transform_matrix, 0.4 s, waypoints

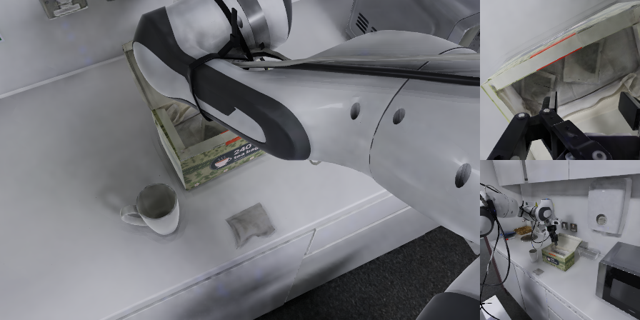R 636 79 186, 8 -6 -99, 37 93 -3, 70. Camera 178 233 785, 46 -20 -86, -40 -92 0
matrix: -0.925 0.372 0.079 0.636 0.368 0.928 -0.064 0.079 -0.097 -0.030 -0.995 0.186; gripper: 0.070

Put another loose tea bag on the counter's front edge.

matrix: -0.901 0.426 0.085 0.655 0.417 0.903 -0.106 0.074 -0.122 -0.060 -0.991 0.184
